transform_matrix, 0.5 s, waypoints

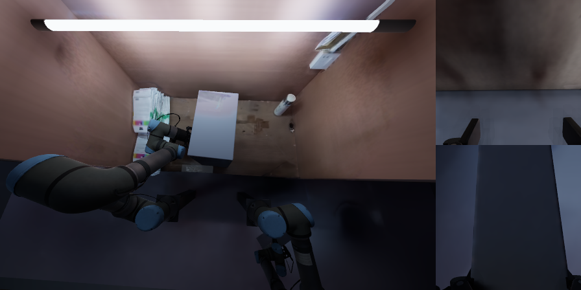R -377 -628 -537, 25 -35 -90, -83 -55 -1, 75. L 459 118 59, -5 -73 -68, 100 -7 0, 87. Camera 214 -48 895, 25 3 -97, 4 -100 -2
right matrix: 0.492 -0.835 0.247 -0.377 -0.756 -0.550 -0.355 -0.628 0.432 -0.013 -0.902 -0.537; gripper: 0.075
left matrix: 0.044 0.998 -0.054 0.459 0.675 -0.070 -0.734 0.118 -0.736 -0.005 -0.677 0.059; gripper: 0.087

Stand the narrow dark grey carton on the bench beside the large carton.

right matrix: 0.494 -0.834 0.243 -0.381 -0.754 -0.551 -0.357 -0.629 0.432 -0.007 -0.902 -0.458; gripper: 0.036
left matrix: 0.043 0.998 -0.053 0.459 0.676 -0.068 -0.734 0.117 -0.736 -0.005 -0.677 0.059
